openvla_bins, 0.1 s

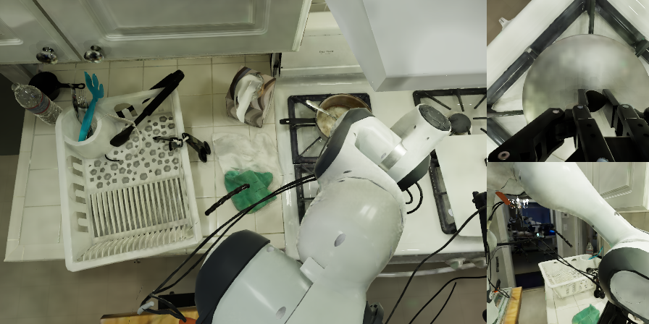R 279 92 904, -21 52 83, -73 -65 22, 22. Camera 975, 0 -28 -96

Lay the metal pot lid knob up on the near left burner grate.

128 129 130 128 128 128 0
